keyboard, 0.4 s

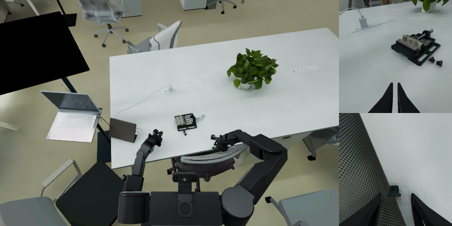R 310 1241 512, -47 88 -1, 22 13 97, 43. L -73 1179 598, 53 30 79, 83 0 -55, 6. Camera 1257, -1 84 55, 100 1 0

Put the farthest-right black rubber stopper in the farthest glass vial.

R> w2 x32
